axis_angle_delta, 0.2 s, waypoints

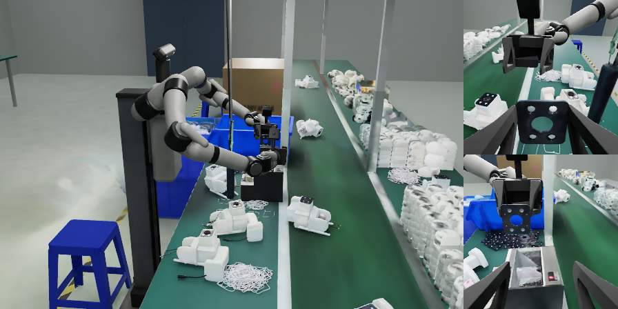R 440 -68 277, 4 100 -7, 100 -4 -3, 58. L 405 57 290, 4 -100 -5, -100 -4 4, 44. Camera 440 -1755 870, -9 93 -34, 99 10 0

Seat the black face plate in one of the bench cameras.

right position: -1.0 0.8 0.8; rotation: 0.97 -0.21 0.09 5.0; gripper: 5.9
left position: 0.5 -2.3 1.5; rotation: -0.97 -0.22 -0.08 6.5; gripper: 4.0
